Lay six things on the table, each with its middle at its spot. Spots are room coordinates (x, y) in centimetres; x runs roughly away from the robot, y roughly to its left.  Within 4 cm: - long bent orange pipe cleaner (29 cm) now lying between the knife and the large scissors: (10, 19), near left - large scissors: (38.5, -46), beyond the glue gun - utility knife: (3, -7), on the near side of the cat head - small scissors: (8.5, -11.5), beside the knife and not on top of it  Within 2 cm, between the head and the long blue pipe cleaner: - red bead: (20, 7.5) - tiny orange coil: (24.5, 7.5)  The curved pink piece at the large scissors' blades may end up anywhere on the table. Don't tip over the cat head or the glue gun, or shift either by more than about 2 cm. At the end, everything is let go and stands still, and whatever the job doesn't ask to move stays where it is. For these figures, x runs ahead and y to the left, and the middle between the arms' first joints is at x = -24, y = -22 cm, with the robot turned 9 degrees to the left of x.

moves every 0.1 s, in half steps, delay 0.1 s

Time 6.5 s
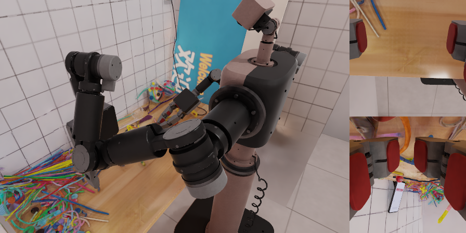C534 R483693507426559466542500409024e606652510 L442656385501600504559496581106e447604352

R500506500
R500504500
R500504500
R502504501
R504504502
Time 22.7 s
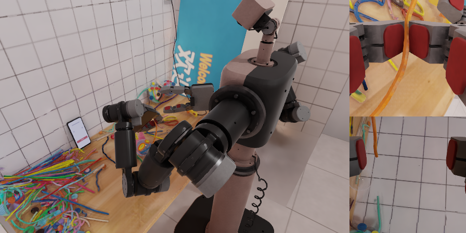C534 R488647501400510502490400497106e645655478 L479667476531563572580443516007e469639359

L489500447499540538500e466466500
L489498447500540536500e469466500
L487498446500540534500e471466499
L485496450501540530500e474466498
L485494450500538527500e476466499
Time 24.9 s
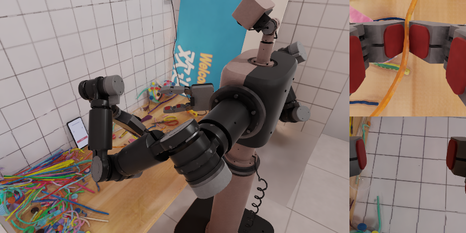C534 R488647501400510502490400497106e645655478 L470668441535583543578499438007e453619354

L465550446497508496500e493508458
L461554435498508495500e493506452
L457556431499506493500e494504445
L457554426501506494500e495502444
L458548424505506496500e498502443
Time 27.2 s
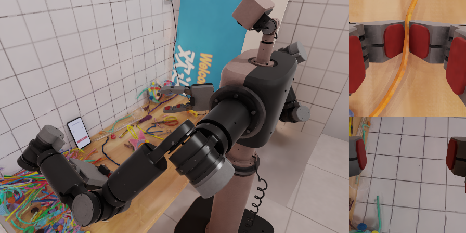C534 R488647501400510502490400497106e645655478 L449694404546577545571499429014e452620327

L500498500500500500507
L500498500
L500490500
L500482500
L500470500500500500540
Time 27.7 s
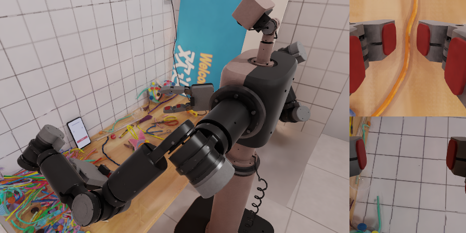C534 R488647501400510502490400497106e645655478 L449694404546577545571499429030e452620327

L500462500500500500540
L497456501500500500540
L497454501500500500537
L497462501502500501519
L500470500
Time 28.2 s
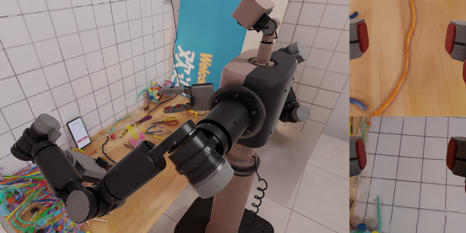C534 R488647501400510502490400497106e645655478 L449683404546577545571499429104e450616326

L500484500
L498496499
hold
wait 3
R496502495504498500500e498502508
R481508484514492498500e485508519
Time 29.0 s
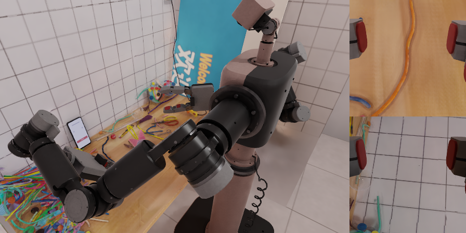C534 R488647500400509502491400497106e645656479 L449680404546577545571500429106e450615326

R465518473529486497500e468512531
R451526468540484496500e454514541
R441536470549480496500e444514552
R435538478555478494500e433510560
R435542491557480494500e429504563
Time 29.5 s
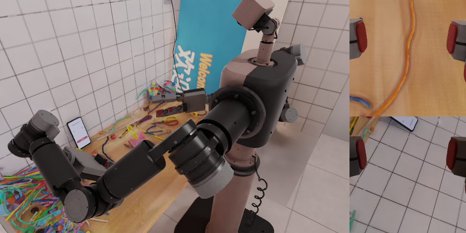C534 R476654492401514491491409461106e634658489 L449680404546577545571500429106e450615326

R436540507558480496500e428498564
R441540519555482494500e432490562
R447534529550484494500e438486556
R456522533542488497500e447484547
R467514528529492497500e462486534
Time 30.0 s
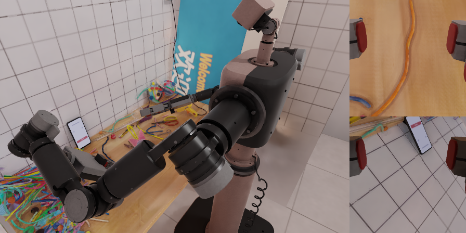C534 R461666495405526484497441420106e617657504 L449680404546577545571500429106e450615326

R481508519517496498500e476490519
R492500507507498499500e492496507
hold
hold
hold
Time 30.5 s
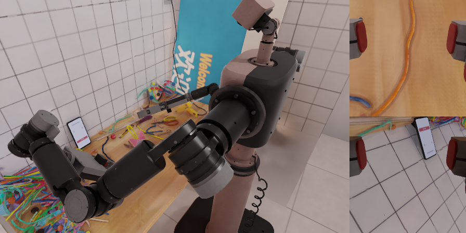C534 R457668498406530484499451413106e612655508 L449680404546577545571500429106e450615326

hold
R496504498503498499500e495498502
R481518493511492497500e478492509
R466532487520486492500e456480520
R457538487528482490500e438470529
R451544490535476489500e427458532
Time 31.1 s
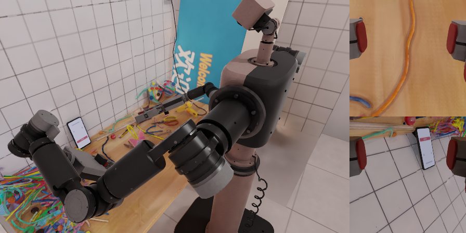C534 R453673497409536481504461408106e605652511 L449680404546577545571500429106e450615326

R451542499538474488500e421446536
R459536506536474487500e422436534
R464524517536476487500e426430529
R472516519531478489500e436430523
R477502522524482492500e448436518
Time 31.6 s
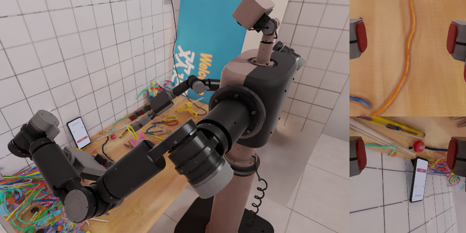C534 R442684498419554475524492403106e586638520 L449680404546577545571500429106e450615326

R486496518519488494500e464450513
R492496512511492497500e478470507
R496496503e492488503
hold
hold
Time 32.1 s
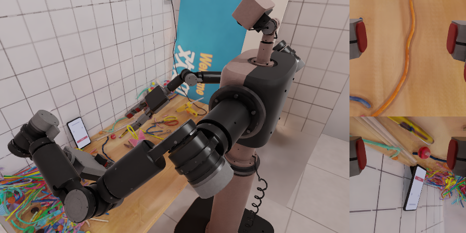C534 R439684501424560475533502405106e578628522 L449680404546577545571500429106e450615326

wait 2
R495504497500500500460
R488510494500500500460
R489508494500500500486
R491506495500500500492
R487508495500500500509
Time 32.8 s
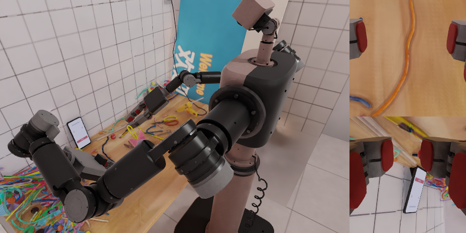C534 R438686500424560475532502405046e577626521 L449680404546577545571500429106e450615326

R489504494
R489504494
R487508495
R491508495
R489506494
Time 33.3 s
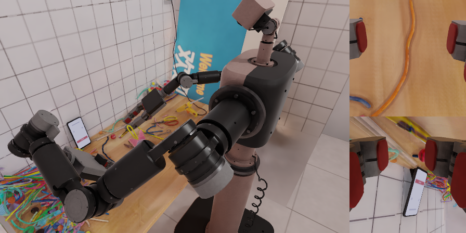C534 R434688499424560475532502405051e573623519 L449680404546577545571500429106e450615326

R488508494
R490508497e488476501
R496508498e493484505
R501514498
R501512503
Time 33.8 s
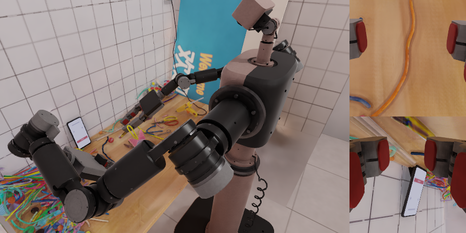C534 R432689498424560475532502405050e570618518 L449680404546577545571500429106e450615326

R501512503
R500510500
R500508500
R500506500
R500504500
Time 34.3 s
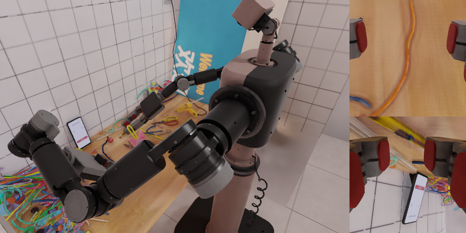C534 R432693498424560475532502405052e570617517 L449680404546577545571500429106e450615326

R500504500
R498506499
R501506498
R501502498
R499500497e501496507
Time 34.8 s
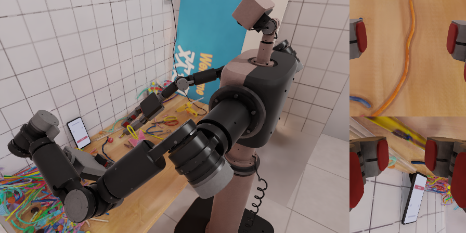C534 R432693497424559475532501405053e569617516 L449680404546577545571500429106e450615326

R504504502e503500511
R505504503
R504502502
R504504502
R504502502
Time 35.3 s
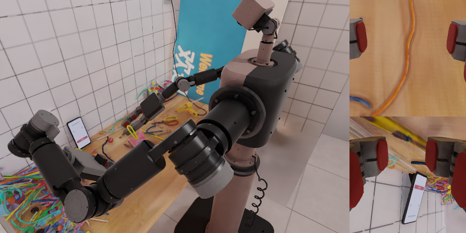C534 R432693498424559475532502405053e570618518 L449680404546577545571500429106e450615326

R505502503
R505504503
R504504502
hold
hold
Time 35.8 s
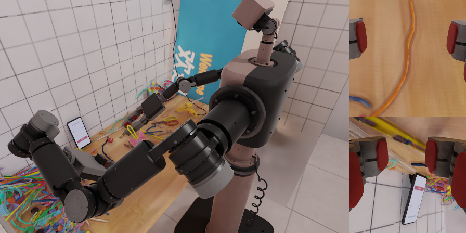C534 R433694498424559475532502405052e571619519 L449680404546577545571500429106e450615326

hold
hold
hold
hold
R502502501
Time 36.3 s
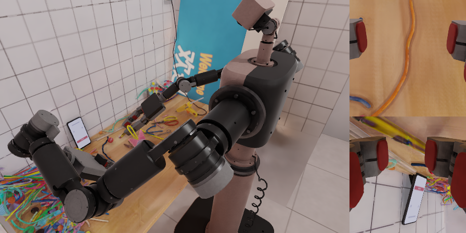C534 R433694498424559475532502405050e572620519 L449680404546577545571500429106e450615326

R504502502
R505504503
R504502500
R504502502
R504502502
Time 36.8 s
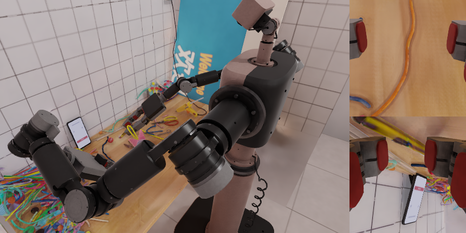C534 R434694498423559475532501405052e572621520 L449680404546577545571500429106e450615326

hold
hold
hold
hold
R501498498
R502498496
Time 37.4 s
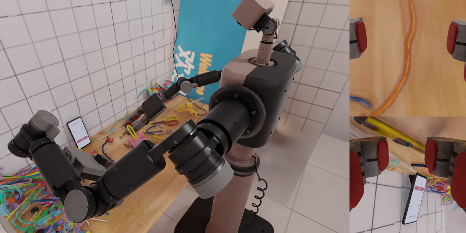C534 R434694498423559475532502405052e573622520 L449680404546577545571500429106e450615326

R506498492
R512498490
R515500492500500500495
R514500489500500500495
R516502490
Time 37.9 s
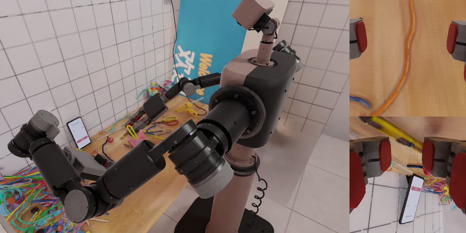C534 R437694496424559475532502405044e576626521 L449680404546577545571500429106e450615326

R516500490e519530490
R514500491500500500493e516528486
R510500494500500500492
R508500493
R505500496
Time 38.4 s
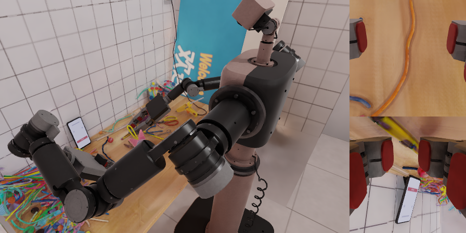C534 R441694494424560475533502405036e580632520 L449680404546577545571500429106e450615326

R503502499499500502479
R500502500500500500477
R500504500
hold
hold
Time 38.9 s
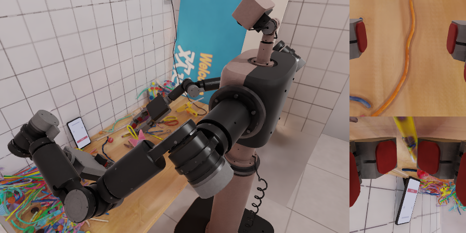C534 R441695495424560475532502405013e581632520 L449680404546577545571500429106e450615326

hold
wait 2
R500496500
R500492500
R500486500
R500480500e502504496
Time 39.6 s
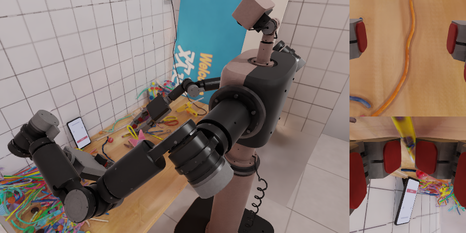C534 R442695494424560475533502405014e581632520 L449680404546577545571500429106e450615326

R498466499e501502498
R500456500
R500456500
R496454498
R499476502
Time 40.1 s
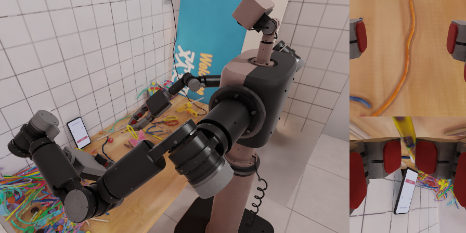C534 R442686494424560475533501406014e580631521 L449680404546577545571500429106e450615326

R499492502
hold
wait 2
R501496498e504504500
R506488492504498502500e505506503
R515476485507496504500e510508507
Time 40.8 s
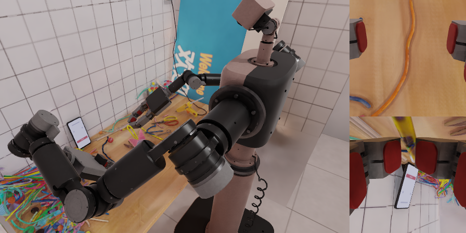C534 R442682493424560475533502406014e580631521 L449680404546577545571500429106e450615326

R522468480508496502500e512510508
R529462474510496503500e512510508
R536456469509496505500e517512511
R543448464508496506500e519514512
R548444464506496505500e520512510
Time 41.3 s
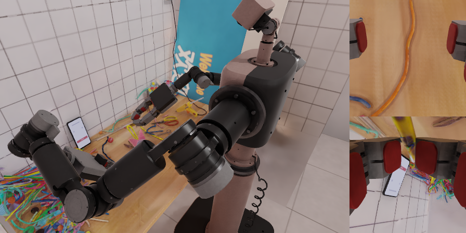C534 R450672487423559477536511407014e584634524 L449680404546577545571500429106e450615326

R553446467503498506500e518512509
R556446470501500507500e520514510
R555450472499500506500e518510509
R550454477497502505500e514508507
R545462483495502504500e512508506
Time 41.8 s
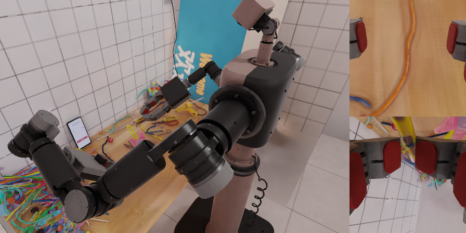C534 R465657478419555478535514408014e589637526 L449680404546577545571500429106e450615326

R533472488e511506506
R520484492497500501500e505504503
R506492497e505502503
hold
hold
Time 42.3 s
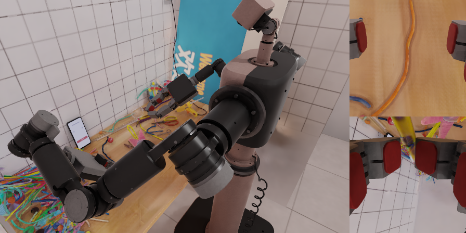C534 R470653477419554477535513407014e591639526 L449680404546577545571500429106e450615326

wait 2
R503508495e506512489
R511526474499494497500e513526471
R524550449498488495500e524540454
R533566432498486495500e536554435
R545580417497484494500e549560415
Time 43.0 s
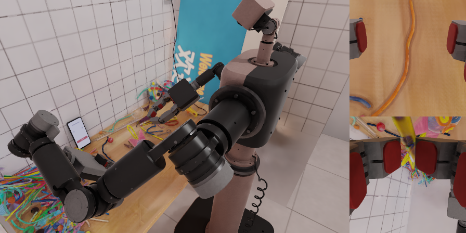C534 R474661470422555472541513410014e594644519 L449680404546577545571500429106e450615326

R553582410495482493500e558556401
R560586405493484492500e565546392
R562576410493486492500e566534390
R565572417493486492500e564520394
R560562427493490492500e561508403
